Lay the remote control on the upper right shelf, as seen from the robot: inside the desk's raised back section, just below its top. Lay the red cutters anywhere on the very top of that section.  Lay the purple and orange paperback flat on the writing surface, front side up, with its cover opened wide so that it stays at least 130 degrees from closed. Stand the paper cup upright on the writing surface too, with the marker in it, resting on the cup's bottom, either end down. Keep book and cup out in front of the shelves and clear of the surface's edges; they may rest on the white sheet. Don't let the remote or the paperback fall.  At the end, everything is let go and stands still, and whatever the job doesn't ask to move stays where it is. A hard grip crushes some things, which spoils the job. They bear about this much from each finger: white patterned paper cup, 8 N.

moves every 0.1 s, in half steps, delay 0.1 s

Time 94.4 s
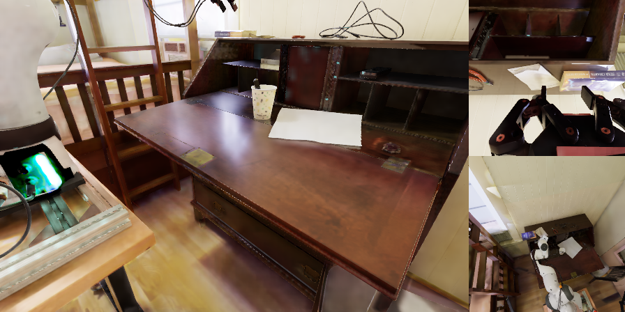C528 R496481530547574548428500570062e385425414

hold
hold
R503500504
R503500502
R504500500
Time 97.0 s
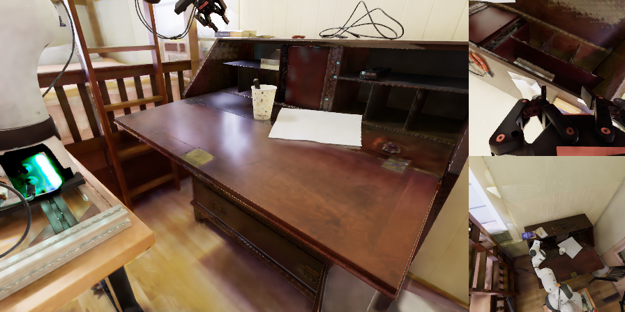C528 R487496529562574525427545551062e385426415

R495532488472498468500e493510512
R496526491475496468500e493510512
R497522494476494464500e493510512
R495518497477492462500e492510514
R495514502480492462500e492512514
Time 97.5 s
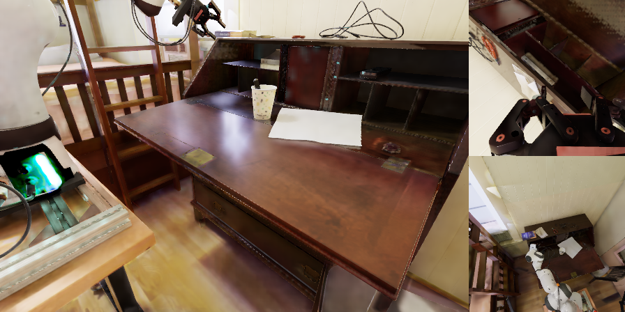C528 R485501528576563518435568535062e384426416

R493510508483490461500e492512514
R492504514486488460500e492512514
R492500518487486458500e493512512
R489498524488484459500e493512512
R484494528492482461500e493510512
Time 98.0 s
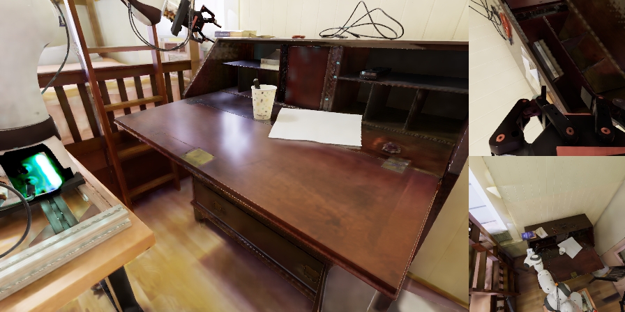C528 R482502532586545523451585518062e383427418

R480492532494478462500e491510511
R478492536497476464500e491510511
R474492538499476465500e491510511
R470492541501476466500e493510512
R465492542501474469500e493510512
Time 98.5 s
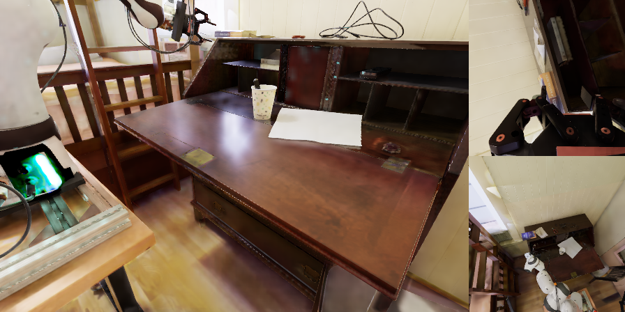C528 R477500539589526538470595505062e383428418

R461494545503474470500e493510512
R460494544504474472500e494510510
R458496543505474475500e494510510
R459498541504474480500e492510510
R458498538503474481500e492510510
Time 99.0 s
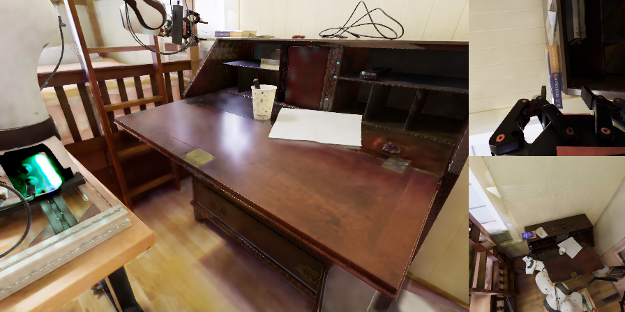C528 R468499548582512555486599500062e383429419

R460500535505476482500e492510510
R461500533506478485500e494510510
R466504529505482487500e494510510
R470504525506484490500e495510509
R475504520505486491500e495508509
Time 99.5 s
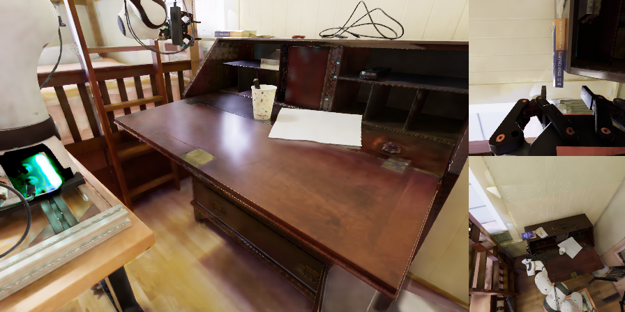C528 R460498554573504568497600498062e382429419

R482506515506490494500e495508509
R490506510506494497500e495508509
R496506507505498498500e496508507
R500506504
R503504504
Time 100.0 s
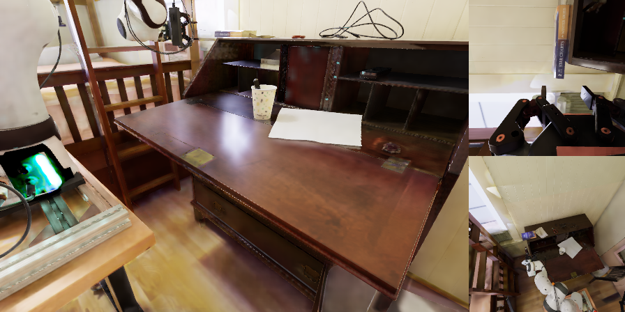C528 R456498556569502572499600497062e382429420

R503504504
R503504502
R503504504
R501504503
hold
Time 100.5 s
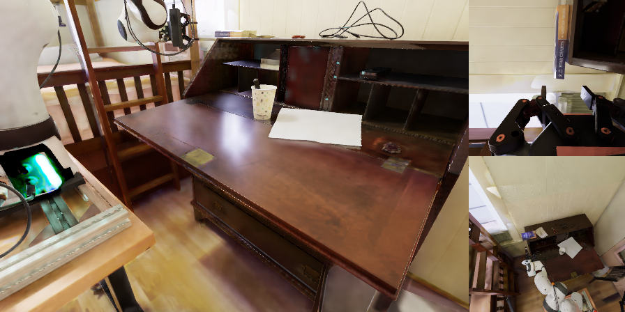C528 R457498557569501572500600499062e382430420

hold
hold
R499496502
hold
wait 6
R521506521500500500512
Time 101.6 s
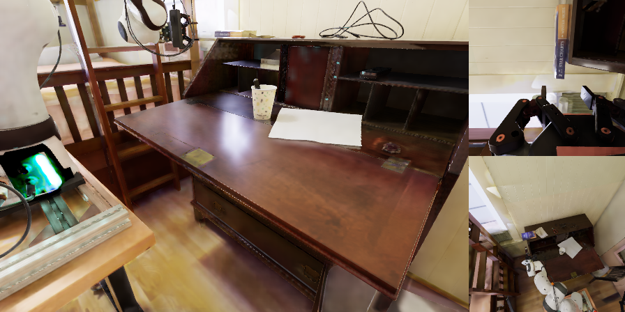C528 R457498557569500572500600500062e382431421

R540510543500500500512
R557516559500500500510
R569526573
R572532581
R568532584
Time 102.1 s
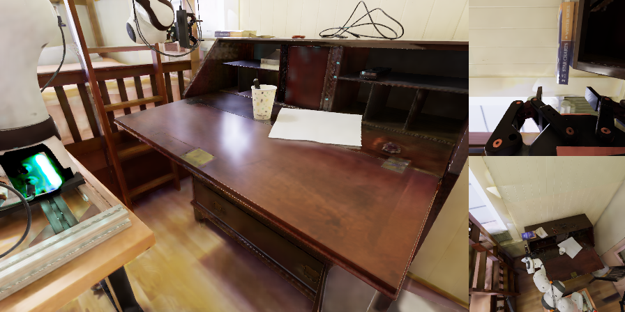C528 R464498563570498572501600501074e384436426

R565528584
R559524579
R546520565
R540514556
R534510551
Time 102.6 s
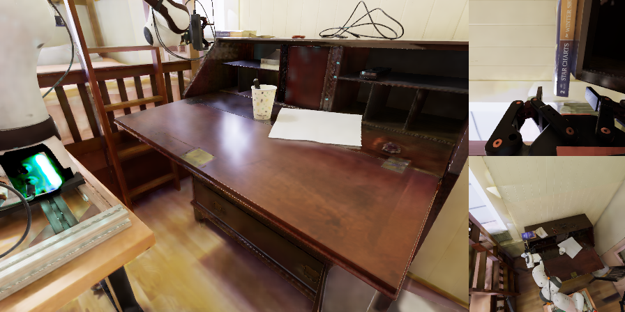C528 R475501574569498572502600501074e390447435

R529508546
R523506533
R520506530
R519504527
R520502525
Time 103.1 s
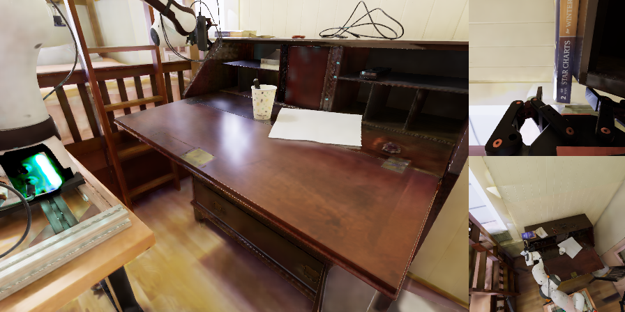C528 R479502579569498573501600502074e394454438

R520502525
R521502523
R520502522
R516502520
R512502516
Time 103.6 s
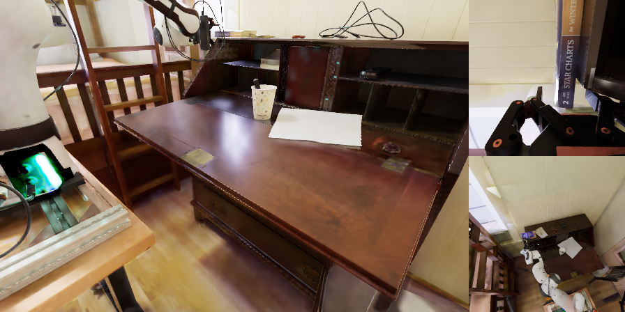C528 R481501582569498573501600502074e397458439

R508502511
R507502508
R505502507
R506504506
R506502506
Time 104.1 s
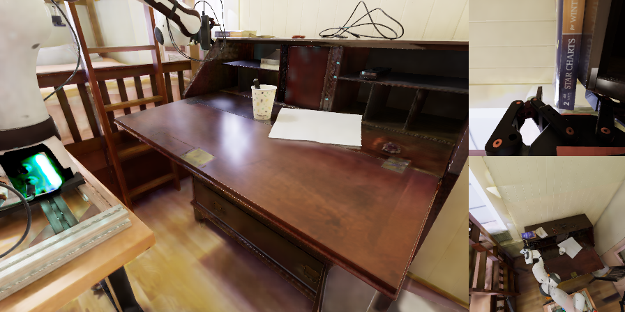C528 R482501583569499573500600501074e398459440

R505502503
hold
hold
hold
hold
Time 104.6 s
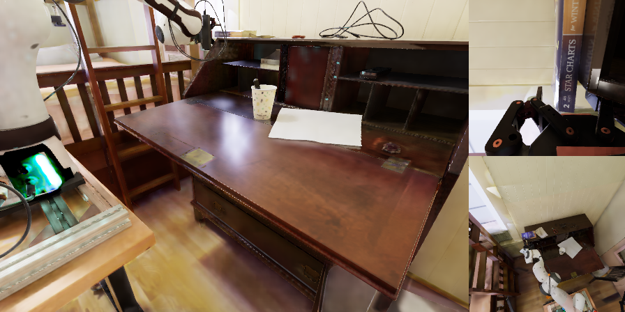C528 R483502584569500572500600500074e400460440

hold
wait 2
R498500499500500500460
R498500499500500500460
R498500499500500500460
R498500499500500500460
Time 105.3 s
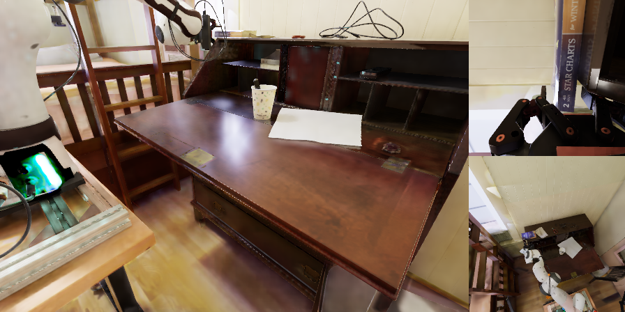C528 R483502584569500572500600500058e400460440

R498500499500500500460
R498500499500500500460
R498500499500500500465
R498498499500500500470
R498498499500500500470
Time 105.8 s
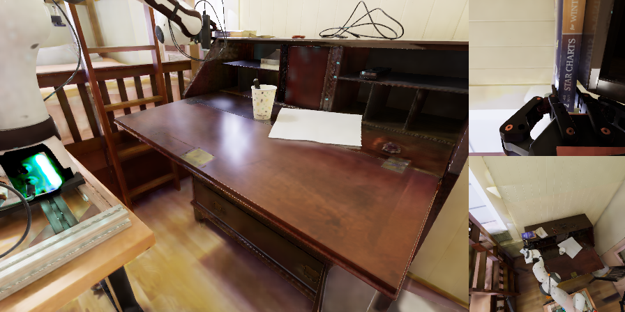C528 R483502584569500572500600500030e399460440

R498500499500500500470
R498500499
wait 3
R493472492
R486444483
R471438457500504500490
R463438431497510501490
R461446414497514501490
R459462397497518501490
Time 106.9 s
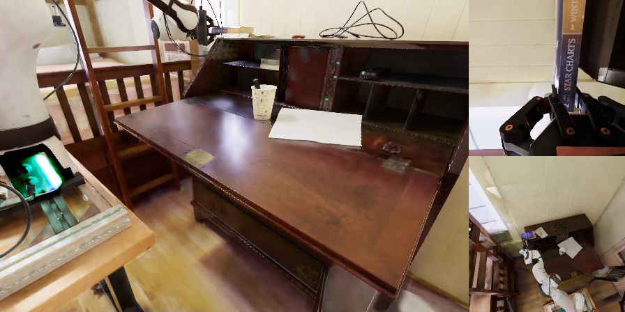C528 R478497582569501572499600499030e396454438

R460476386498520499490
R460486379497522501490
R471488399498518499490
R472486398498518499490
R471484395498520499490
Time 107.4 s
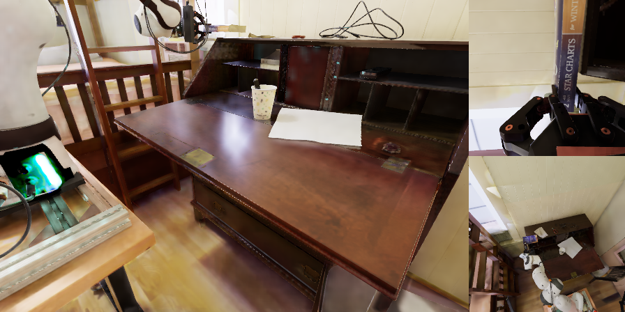C528 R470496568575504566496600498030e387440430

R469484387498522499490
R473482405498518499490
R475486401498520499490
R480490395498524499490
R482494385500530500490
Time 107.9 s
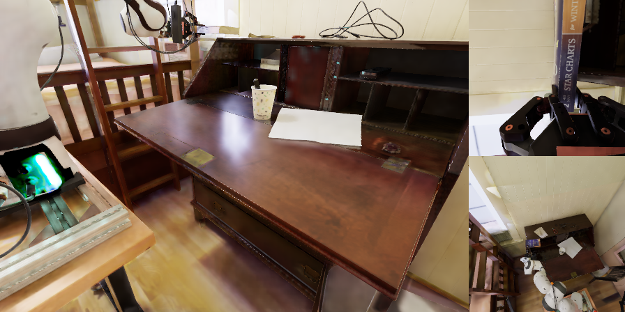C528 R464497554581506558494600498030e382431422

R484492404498524499490
R490498403500528500490
R499504399499532502490
R504504402499534502490
R510512400498538503490
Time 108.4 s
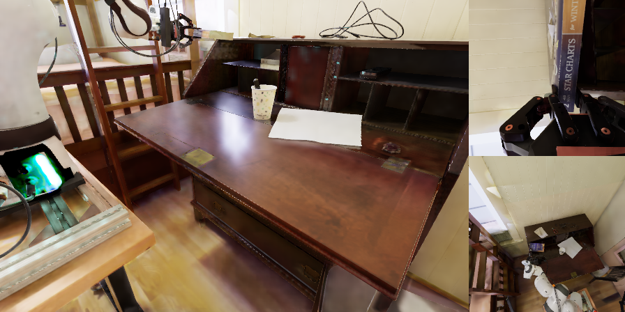C528 R462501539589509544490599499030e380427417

R512516399500542504490
R513510415499536502490
R513512415499538502490
R516514413499540502490
R514510425500536500490
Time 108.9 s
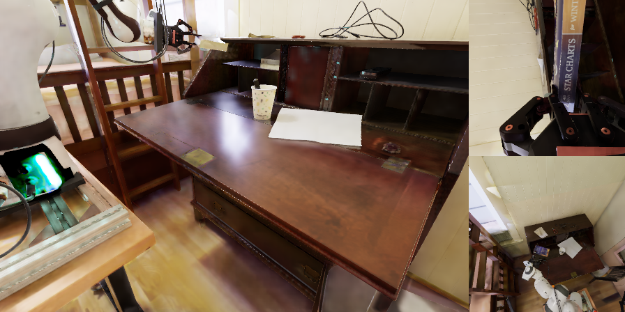C528 R464507524596515522484599503030e378426416

R516516422497538501490
R519522417497540501490
R516516429498536499490
R520520427497538501490
R521522420497542501490
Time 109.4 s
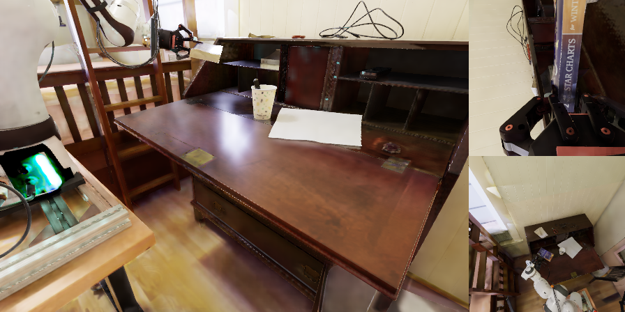C528 R466514511598521501479597508030e378427417

R521516434496536500490
R523516433496538500490
R524520429496542500490
R521514438496536500490
R523516435496538500490
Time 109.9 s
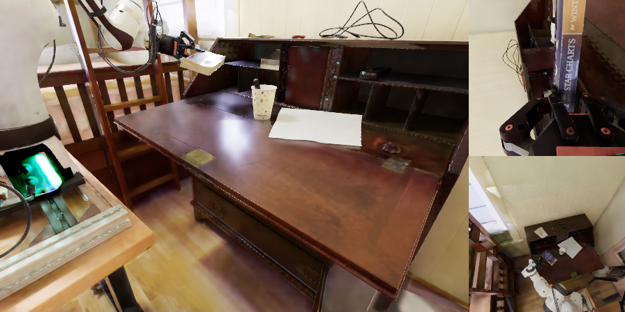C528 R469521497594527479476596514030e378429419

R522520428495542502490
R519512437496538500490
R520516435495540502490
R519520428495542502490
R516516438495536502490
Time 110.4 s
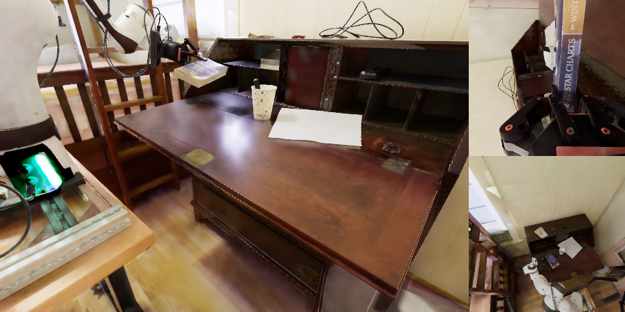C528 R472527485585532459475595520030e380433423

R513532443495534502490
R506546448495532502490
R502558451495534502490
R497568460496530500490
R496570470497526498490
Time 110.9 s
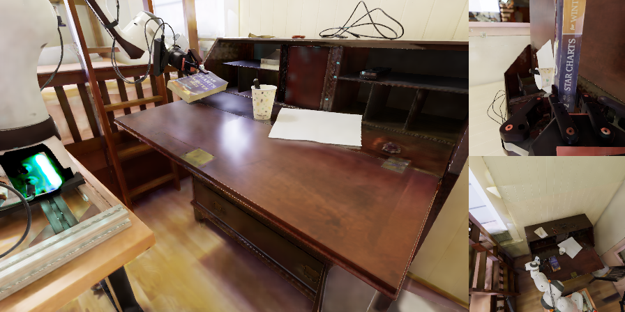C528 R473538475574538444472593526030e383437427

R496566479497522496490
R497554485498518495490
R500542491498514495490
R503532495499510493490
R505524496499508493490
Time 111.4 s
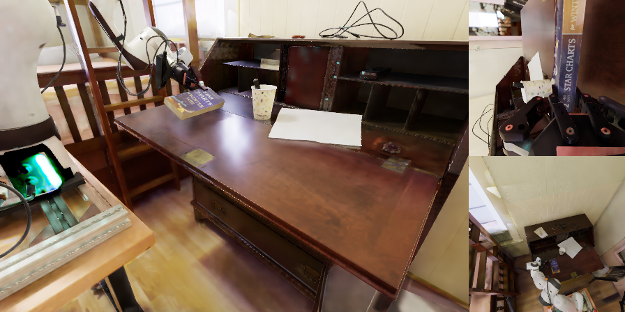C528 R471552472568539438472592528030e385445433

R505518496499508493490
R506516497498506495490
R506514497498506495490
R508514498501506494490
R507514495501506494490
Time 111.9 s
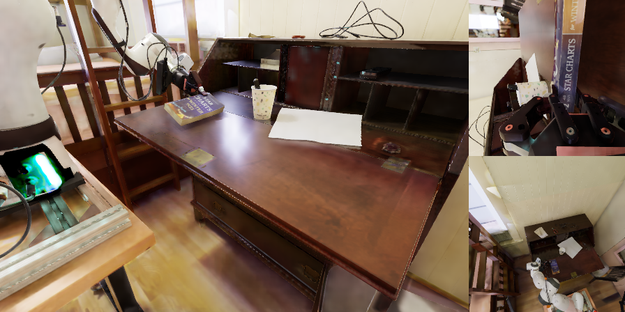C528 R470556472567539437473592528030e385448435

R507512495501506494490
R507506495498506495490
R507504495498504495490
R507504495498504495490
R507504495498504495490
R507504495498504495490
R507504495498504495490
R507502495498504495490
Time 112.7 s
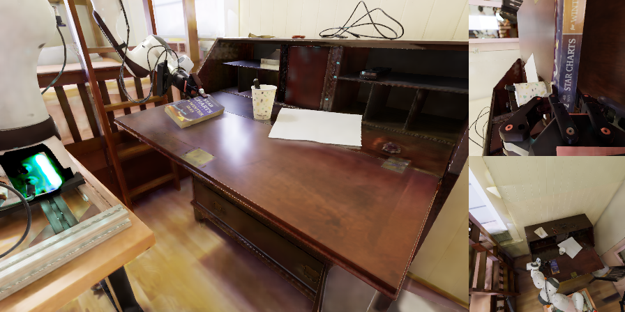C528 R471558472567539437474592529030e385449436

R507502495
R506502494
R503500495
R500500496
hold
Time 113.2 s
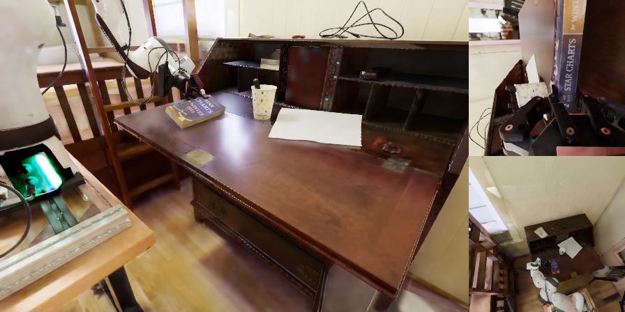C528 R472558472567537435476593529030e386451437

hold
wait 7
R497500501512500511536
R496502503523500524536
R489504508533498535536
R482500513541500541528
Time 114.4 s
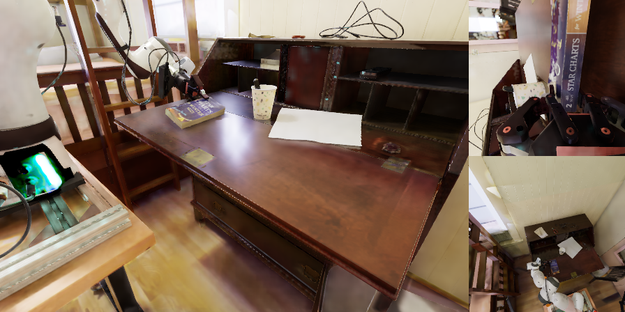C528 R472560472566541437473591532042e387449436

R470488520536500538519
R462480527529498534511
R455466532524496531500
R453456536524496531500
R459424528525490537500
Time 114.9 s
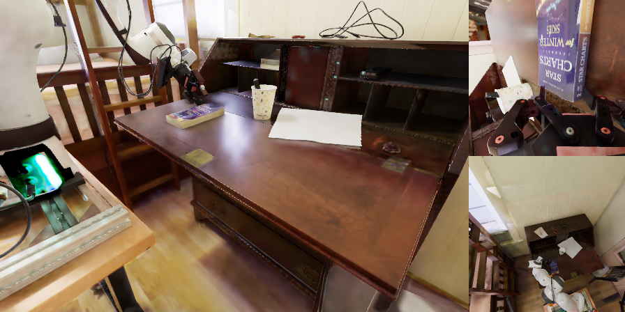C528 R468559476557562446460578548066e392438428

R470394517530486542500
R484408496524474543500
R489432478517464544500
R491468463510454540500
R491494458505448537500
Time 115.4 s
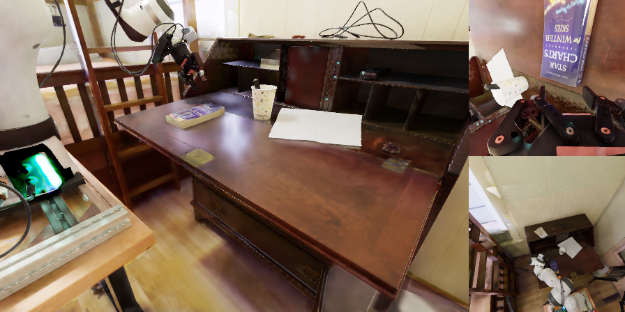C528 R467546478549578460442563552066e395425414

R493504459502444533500
R496502461501442530500
R500498463502442529500
R503494465503442527500
R503492465505442528500
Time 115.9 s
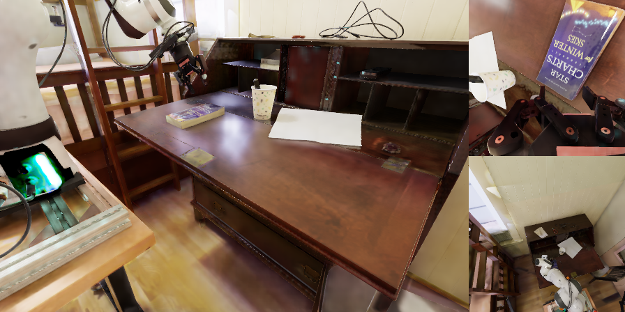C528 R467548470543586473419550532066e398418403

R505490466505442528500
R505490466506442526500
R503492465505442528500
R501494466505444528500
R501494469505444528500
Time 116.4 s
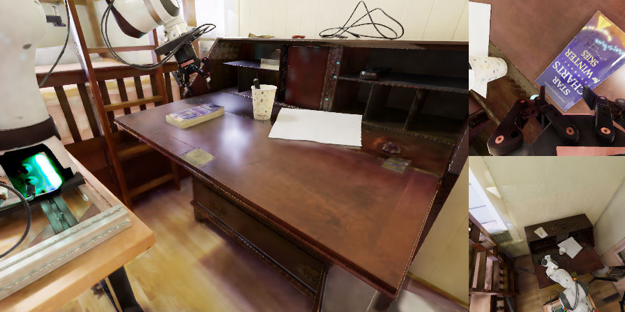C528 R469549463535592485407536503066e400414393

R503494470506444526500
R505494471508444527500
R505492471508444527500
R508492470509444525500
R509492471510446524500
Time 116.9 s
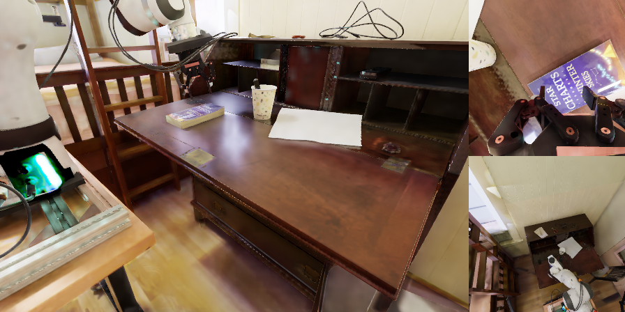C528 R470551456521598494405519473066e402413388

R511492472510446524500
R512492475509448521500
R513490477508452518500
R509490480507460516500
R505488487505470512500
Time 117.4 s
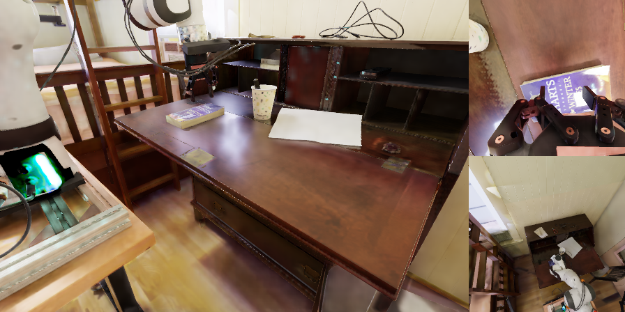C528 R471552449508600500415507448066e403412385

R506488490505474512500
R505488491505474512500
R509486489505472512500
R513486489505472512500
R515484494506478510500
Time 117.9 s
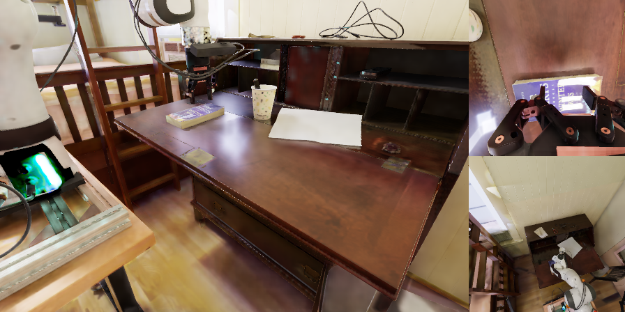C528 R471553446501600500424501436066e403412385

R513484501506484506500
R512486507505490503500
R511486509505492503500
R511486509505494503500
R511486509505494503500
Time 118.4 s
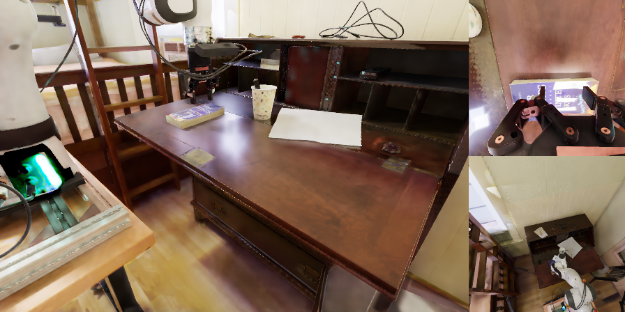C528 R471552445498600501427499431066e404412384

R510488508503496502500
R506492506
R501496503
hold
R496500503
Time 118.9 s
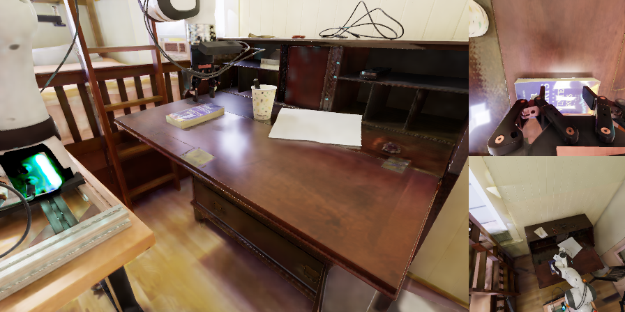C528 R473551445497600502429500430066e404412384

R496502503
hold
hold
hold
hold
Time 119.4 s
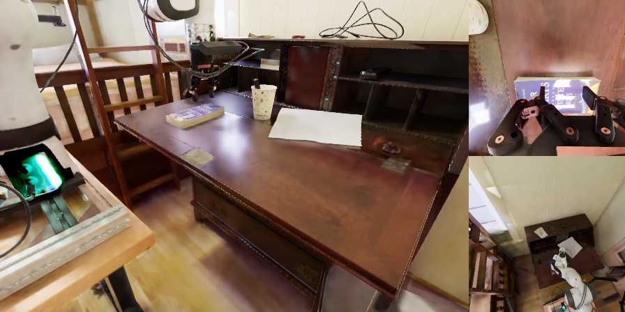C528 R473551446497600502429500430066e404412385

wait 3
R507530492496500495522
R514558487491500491522
R521586482487502486520
R524582486488502484511
R524590490488502484500
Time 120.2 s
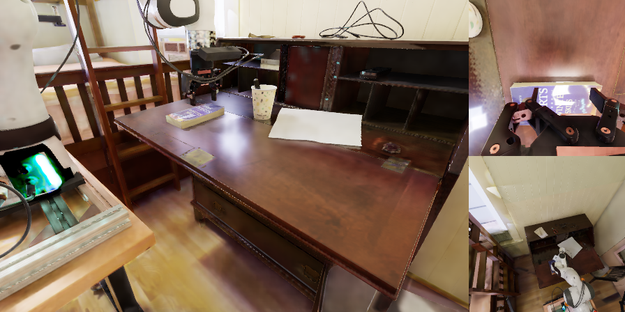C528 R473556444499600499429499430087e405414388

R524592495488502484500
R517574503492502486500
R509556512494502490500
R504534523498500492500
R501516528501502494500
